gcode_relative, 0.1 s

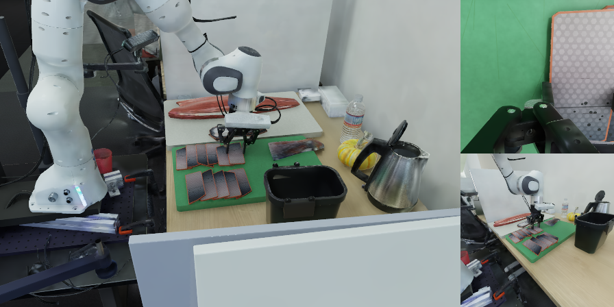R 488 56 39, -11 0 -99, -99 7 11, 52. Camera 285 -944 741, 15 81 -57, 98 -18 0

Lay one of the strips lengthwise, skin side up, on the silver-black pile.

G91 G1 X0.7 Y3.4 Z11.5 A-0.1 B0.0 C-3.5 S11.3
